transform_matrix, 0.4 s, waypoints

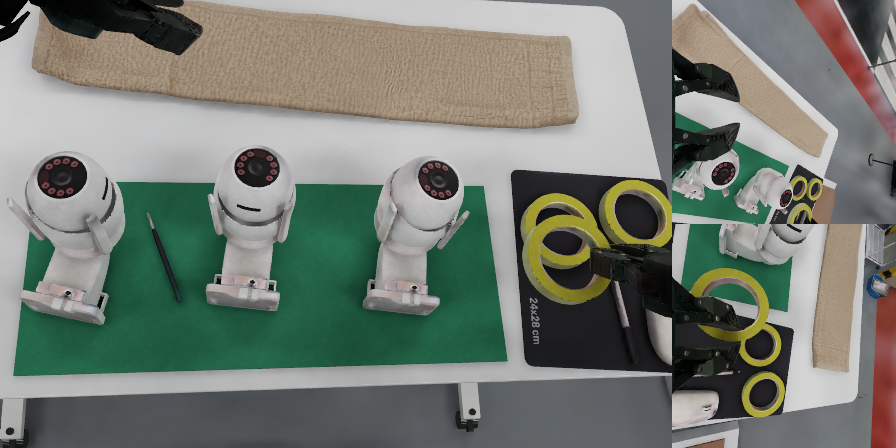R 385 -447 130, 50 7 -86, 11 -99 -1, 16. L 577 47 291, 34 -54 -77, -85 -53 0, 33. Camera 152 -3 851, 35 -15 -93, -5 -99 14
right matrix: 0.857 0.111 0.504 0.385 0.089 -0.994 0.067 -0.447 0.508 -0.012 -0.861 0.130; gripper: 0.016
left matrix: 0.408 -0.847 0.341 0.577 -0.651 -0.532 -0.542 0.047 0.640 -0.001 -0.768 0.291; gripper: 0.033

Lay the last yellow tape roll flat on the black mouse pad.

right matrix: 0.864 0.095 0.494 0.354 0.080 -0.995 0.051 -0.476 0.497 -0.005 -0.868 0.089; gripper: 0.000
left matrix: 0.407 -0.847 0.343 0.576 -0.651 -0.532 -0.541 0.058 0.641 -0.003 -0.768 0.293; gripper: 0.034
